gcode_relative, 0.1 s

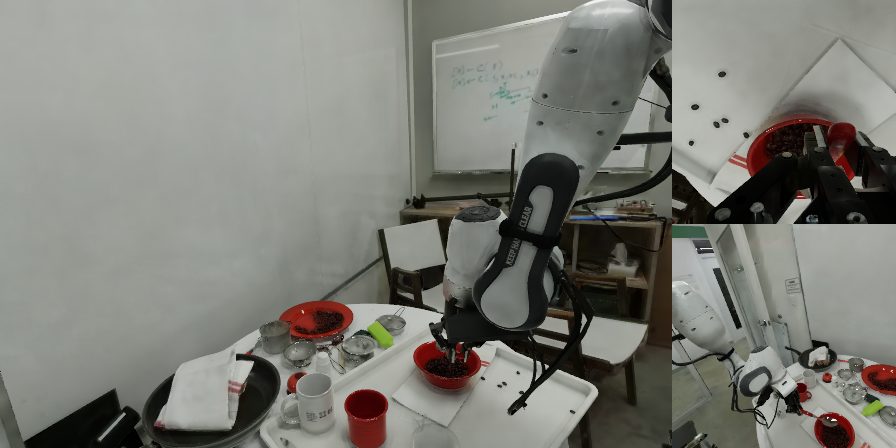R 553 -132 161, 15 -23 -96, 84 54 1, 16. Camera 361 560 628, 56 -80 -24, -83 -56 -7

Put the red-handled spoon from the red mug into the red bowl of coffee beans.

G91 G1 X-1.6 Y-4.0 Z-4.5 A-0.3 B-0.3 C0.0 S0.2
